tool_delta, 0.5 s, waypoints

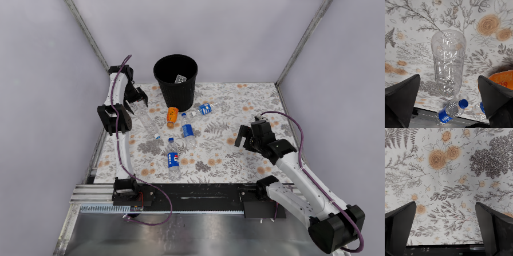R 246 725 336, -5 78 62, 96 22 -20, 88. L -323 753 581, -1 100 2, 81 0 59, 83. Camera 855, -1 86 51, 100 1 0

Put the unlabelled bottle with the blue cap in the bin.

R500500500 L507506543498503500501
